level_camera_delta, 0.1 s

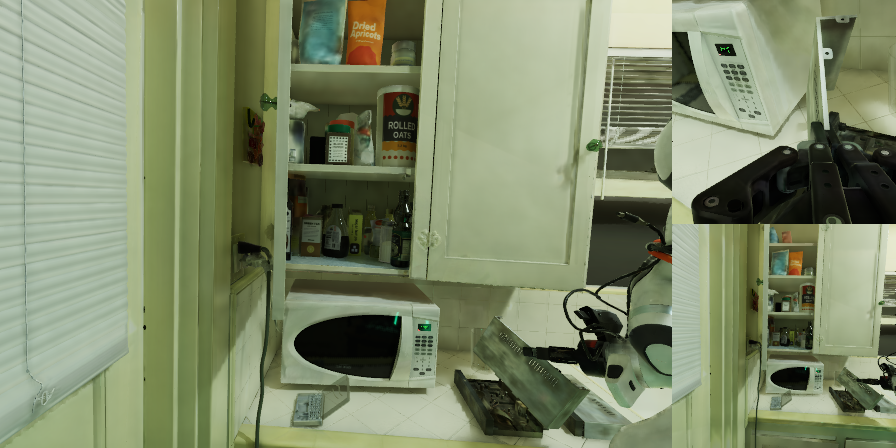R 493 346 778, -54 29 79, 84 23 49, 3. Camera 553, 0 6 100, 100 -4 0

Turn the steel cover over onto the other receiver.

R506521533477514530497
